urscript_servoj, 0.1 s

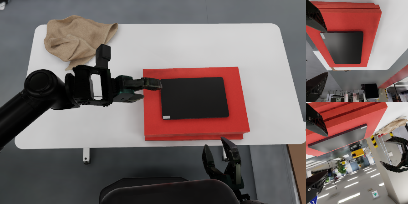R joints -1 -72 85 -145 13 49 -72, 262 -198 181, 98 15 -8, 13 -36 92, 85. L joints -48 49 -56 -105 147 37 37, 409 -17 210, 13 -79 -60, 2 -61 79, 95. Camera 147 15 884, 33 -3 -95, -3 -100 2
servoj([-0.0255, -1.2579, 1.4901, -2.5250, 0.2230, 0.8637, -1.2529]) # right
rq_move(28) # right
servoj([-0.8334, 0.8537, -0.9837, -1.8320, 2.5632, 0.6449, 0.6435]) # left
rq_move(0) # left

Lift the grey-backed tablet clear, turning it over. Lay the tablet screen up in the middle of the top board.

servoj([-0.8469, 0.9069, -0.9614, -1.8519, 2.6001, 0.6646, 0.6551]) # left
